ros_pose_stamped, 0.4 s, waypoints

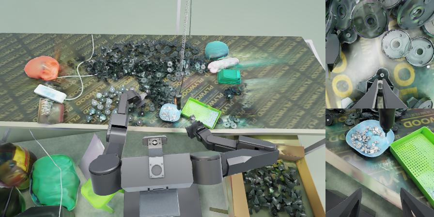R 340 -209 124, 67 32 -67, 43 -90 1, 54. L 575 92 26, 16 -29 -94, -87 -48 0, 6. Camera -172 -28 1278, 49 -2 -87, -6 -100 -2
right_pose: {position: {x: 0.3402, y: -0.2095, z: 0.1240}, orientation: {x: -0.890, y: -0.204, z: -0.398, w: 0.087}}
right_gripper: {position: 0.0539}
left_pose: {position: {x: 0.5753, y: 0.0922, z: 0.0258}, orientation: {x: 0.849, y: -0.501, z: 0.147, w: 0.084}}
left_gripper: {position: 0.0059}

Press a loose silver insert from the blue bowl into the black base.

right_pose: {position: {x: 0.3405, y: -0.2097, z: 0.1240}, orientation: {x: -0.890, y: -0.204, z: -0.399, w: 0.086}}
right_gripper: {position: 0.0549}
left_pose: {position: {x: 0.5757, y: 0.0891, z: 0.0346}, orientation: {x: 0.851, y: -0.496, z: 0.149, w: 0.085}}
left_gripper: {position: 0.0014}
